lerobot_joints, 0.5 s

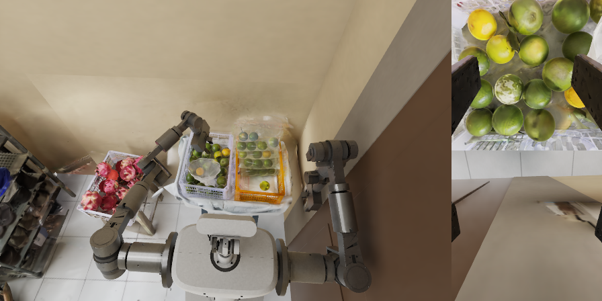R joints 23 98 -88 -101 0 -9 100, 417 -437 140, 4 -1 -100, 100 -3 4, 94. L joints -157 -96 142 -43 -56 81 62, 699 136 220, 9 -32 -94, -98 14 -14, 62. Camera -172 -4 1447, 57 3 -82, 6 -100 1
{"right_j1.pos": 22.7, "right_j2.pos": 97.7, "right_j3.pos": -87.6, "right_j4.pos": -101.4, "right_j5.pos": 0.1, "right_j6.pos": -9.1, "right_j7.pos": 99.8, "right_grip.pos": 100, "left_j1.pos": -156.8, "left_j2.pos": -95.6, "left_j3.pos": 142.0, "left_j4.pos": -42.5, "left_j5.pos": -56.4, "left_j6.pos": 81.3, "left_j7.pos": 62.1, "left_grip.pos": 66}

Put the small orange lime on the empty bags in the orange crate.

{"right_j1.pos": 22.7, "right_j2.pos": 97.7, "right_j3.pos": -87.6, "right_j4.pos": -101.4, "right_j5.pos": 0.1, "right_j6.pos": -9.1, "right_j7.pos": 99.8, "right_grip.pos": 100, "left_j1.pos": -156.8, "left_j2.pos": -96.9, "left_j3.pos": 139.0, "left_j4.pos": -26.3, "left_j5.pos": -52.5, "left_j6.pos": 76.7, "left_j7.pos": 89.1, "left_grip.pos": 64}
